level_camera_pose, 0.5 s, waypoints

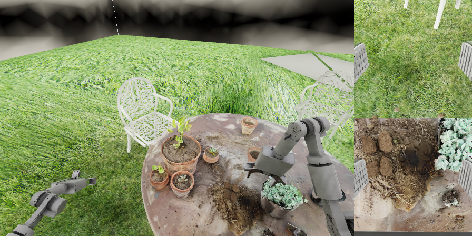R 349 605 432, 4 98 20, 91 5 -41, 81. L -460 756 544, -3 68 73, 100 1 3, 81. Base. Head 0 34. Camera 797, 1 56 83, 100 -1 0
R587651358504598520591505459081 L385689386497568573600501503081 B500500500 E500500

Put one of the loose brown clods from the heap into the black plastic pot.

B524504512
